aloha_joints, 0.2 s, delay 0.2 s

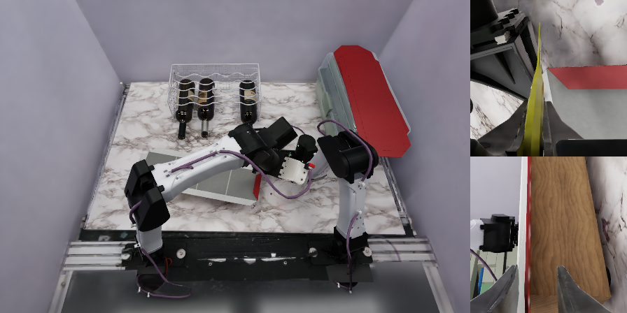R joints 17 125 41 79 -67 73, 297 -38 66, 10 99 -5, 18 -6 -98, 25. L joints -60 107 100 -56 8 54, 232 -70 173, 12 -45 -88, -88 36 -31, 7. Camera -110 43 852, 49 -1 -87, -1 -100 0
[-1.047, 1.867, 1.753, -0.983, 0.136, 0.946, 0.08, 0.292, 2.188, 0.710, 1.377, -1.171, 1.273, 0.29]

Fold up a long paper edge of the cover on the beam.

[-1.047, 1.859, 1.651, -0.892, 0.140, 0.948, 0.00, 0.291, 2.181, 0.706, 1.376, -1.172, 1.266, 0.00]
